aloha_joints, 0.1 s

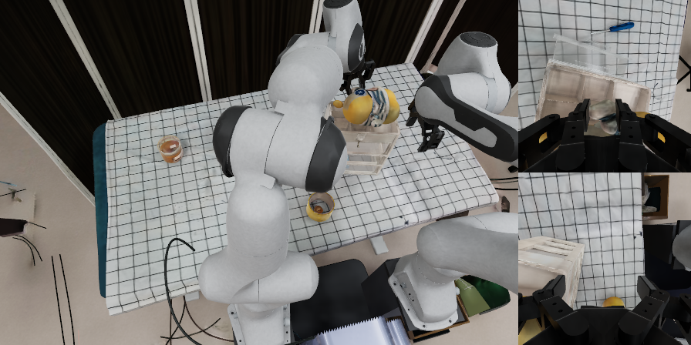R joints -1 -41 -1 -154 0 112 45, 324 -259 304, -2 1 -100, -100 3 2, 85. L joints -9 10 -24 -107 -16 128 -72, 523 -140 316, 1 -36 -93, 5 -93 36, 28. Camera -188 284 1106, 50 -9 -86, -17 -99 0
[-0.151, 0.182, -0.427, -1.875, -0.284, 2.232, -1.253, 0.33, -0.013, -0.714, -0.020, -2.691, -0.001, 1.960, 0.788, 1.00]

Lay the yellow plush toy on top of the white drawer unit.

[-0.165, 0.219, -0.421, -1.855, -0.246, 2.248, -1.286, 0.00, -0.013, -0.714, -0.020, -2.691, -0.001, 1.960, 0.788, 1.00]
